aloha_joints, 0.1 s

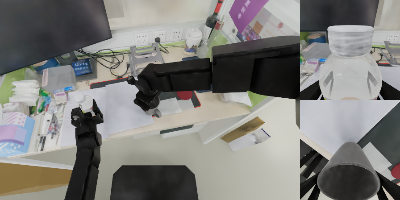R joints -64 9 103 -81 -75 -21 69, 507 27 121, -2 -1 -100, 84 -55 -1, 84. L joints -15 -1 5 92 6 11 12, 490 292 135, 96 28 -1, 28 -96 2, 55. Torso joints 20. Base. Camera 220 24 629, 50 0 -86, 0 -100 0
[-0.256, -0.015, 0.090, 1.611, 0.097, 0.184, 0.207, 0.55, -1.122, 0.160, 1.805, -1.413, -1.304, -0.358, 1.210, 0.84, 0.020, 0.000, 0.000, 0.000]

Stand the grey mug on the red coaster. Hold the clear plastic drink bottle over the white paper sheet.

[-0.264, -0.015, 0.059, 1.621, 0.082, 0.150, 0.213, 0.15, -1.128, 0.182, 1.805, -1.413, -1.314, -0.346, 1.203, 0.43, 0.020, 0.000, 0.000, -0.001]
